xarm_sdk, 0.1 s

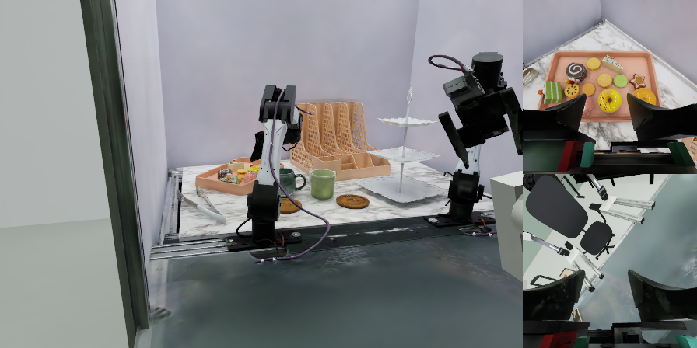R -282 -91 297, -76 56 -34, 65 61 -45, 88. L 515 216 107, 62 70 -37, 75 -66 1, 83. Camera -875 492 478, 93 -19 -30, -20 -98 0
right.set_servo_cartesian([-282.2, -90.5, 297.2, -126.7, -55.8, 85.1])
right.set_gripper_position(850)
left.set_servo_cartesian([515.3, 216.3, 106.6, 178.4, -68.2, 50.2])
left.set_gripper_position(801)

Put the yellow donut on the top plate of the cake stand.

right.set_servo_cartesian([-282.1, -90.6, 297.5, -126.6, -55.7, 85.0])
left.set_servo_cartesian([519.2, 218.5, 105.3, 180.8, -68.6, 48.7])
left.set_gripper_position(808)
